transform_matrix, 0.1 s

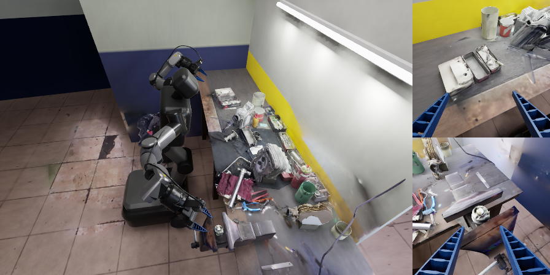R 91 -798 193, 69 -34 -64, -46 -89 -2, 58. L 245 417 223, 78 -30 -55, -37 -93 -2, 101. Camera 36 -1163 1060, 10 71 -70, 99 -14 0
right matrix: 0.558 -0.458 0.692 0.091 -0.305 -0.889 -0.342 -0.798 0.772 -0.019 -0.636 0.193; gripper: 0.058
left matrix: 0.506 -0.372 0.778 0.245 -0.216 -0.928 -0.303 0.417 0.835 -0.015 -0.550 0.223; gripper: 0.101

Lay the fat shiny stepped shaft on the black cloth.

right matrix: 0.633 -0.384 0.672 0.106 -0.213 -0.921 -0.327 -0.797 0.744 0.064 -0.665 0.195
